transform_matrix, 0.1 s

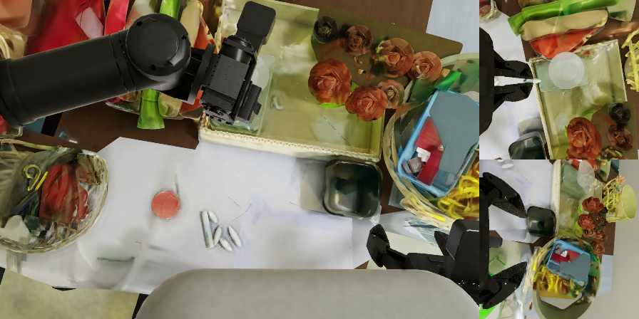R 272 -221 182, 57 10 -81, 16 -99 -1, 92. L 398 110 160, 14 -4 -99, -12 -99 2, 6. Camera 161 43 955, 19 5 -98, 27 -96 0
right matrix: 0.806 0.156 0.572 0.272 0.121 -0.988 0.099 -0.221 0.580 -0.010 -0.815 0.182; gripper: 0.092
left matrix: 0.983 -0.119 0.143 0.398 -0.114 -0.993 -0.039 0.110 0.147 0.022 -0.989 0.160; gripper: 0.006

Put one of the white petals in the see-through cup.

left matrix: 0.984 -0.061 0.166 0.424 -0.054 -0.998 -0.044 0.114 0.169 0.034 -0.985 0.164; gripper: 0.000
